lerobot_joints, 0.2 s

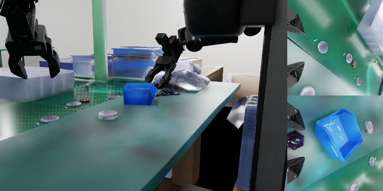R joints 18 -41 6 -114 3 15 62, 302 -168 39, 14 70 -70, 98 -20 0, 59. L joints -52 99 -84 -109 58 4 -28, 388 372 152, 45 -54 -71, -77 -64 0, 60. Camera -196 867 257, 45 -86 -22, -88 -47 0
{"right_j1.pos": 17.7, "right_j2.pos": -41.0, "right_j3.pos": 6.5, "right_j4.pos": -113.6, "right_j5.pos": 2.9, "right_j6.pos": 14.8, "right_j7.pos": 61.9, "right_grip.pos": 63, "left_j1.pos": -52.3, "left_j2.pos": 98.7, "left_j3.pos": -84.1, "left_j4.pos": -109.4, "left_j5.pos": 58.4, "left_j6.pos": 3.8, "left_j7.pos": -28.4, "left_grip.pos": 65}

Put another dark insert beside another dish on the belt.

{"right_j1.pos": 19.2, "right_j2.pos": -41.8, "right_j3.pos": 5.5, "right_j4.pos": -114.7, "right_j5.pos": 3.4, "right_j6.pos": 14.0, "right_j7.pos": 63.0, "right_grip.pos": 65, "left_j1.pos": -52.3, "left_j2.pos": 98.7, "left_j3.pos": -84.1, "left_j4.pos": -109.4, "left_j5.pos": 58.4, "left_j6.pos": 3.8, "left_j7.pos": -28.4, "left_grip.pos": 65}
